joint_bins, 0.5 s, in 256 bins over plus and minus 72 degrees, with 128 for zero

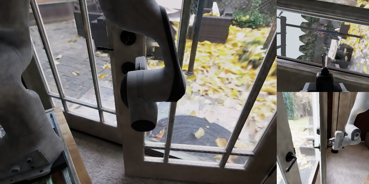R joints -24 23 2 -149 103 90 -48, 441 46 180, 56 83 4, 17 -7 -98, 19. Camera 81 -498 560, 42 69 -59, 85 -52 -1

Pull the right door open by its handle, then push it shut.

136 130 138 131 151 134 125 21
